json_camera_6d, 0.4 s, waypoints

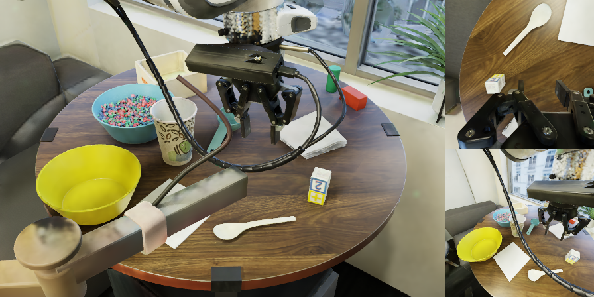R 63 -24 763, 10 84 54, -86 -20 47, 51. Camera 583, 0 -79 -61
{"arm": {"position": [0.063, -0.024, 0.763], "rotation": [-0.500, 0.511, -0.699, -0.860, -0.202, 0.468], "gripper": 0.051}}

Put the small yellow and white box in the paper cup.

{"arm": {"position": [0.171, -0.002, 0.767], "rotation": [-0.409, 0.556, -0.724, -0.912, -0.250, 0.324], "gripper": 0.051}}
